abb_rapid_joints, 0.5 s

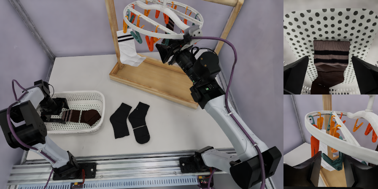R joints 20 68 67 16 -13 4, 366 -126 447, 81 53 26, 56 -83 -1, 41. L joints 22 102 66 -52 -5 -66, 291 401 34, 1 9 -100, 100 -4 1, 85. Camera -126 -29 888, 52 -1 -85, -5 -100 -2
T_ROB_R: MoveAbsJ [19.9,68.3,67.0,15.8,-13.0,4.4], vmax, fine, tool0;
T_ROB_R: g_MoveTo 41.2;
T_ROB_L: MoveAbsJ [21.6,102.1,66.4,-52.2,-4.5,-66.5], vmax, fine, tool0;
T_ROB_L: g_MoveTo 85.1;

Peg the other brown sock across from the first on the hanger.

T_ROB_R: g_MoveTo 41.4;
T_ROB_L: MoveAbsJ [21.6,102.4,64.9,-49.8,-4.5,-66.4], vmax, fine, tool0;
T_ROB_L: g_MoveTo 85.8;
